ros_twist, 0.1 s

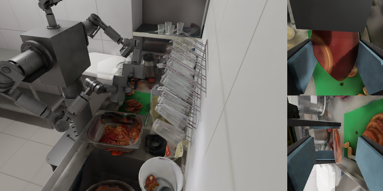R 390 50 225, 24 83 -51, 0 -52 -85, 46. L 396 90 209, 0 -51 -86, -98 16 -9, 44. Camera 726 -793 888, -21 75 -63, 96 27 0

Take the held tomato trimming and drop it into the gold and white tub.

right_twist: {linear: {x: 0.000, y: 0.000, z: 0.000}, angular: {x: 0.00, y: 0.00, z: 0.00}}
right_gripper: {position: 0.046}
left_twist: {linear: {x: -0.001, y: -0.014, z: 0.009}, angular: {x: -0.01, y: 0.02, z: -0.02}}
left_gripper: {position: 0.034}
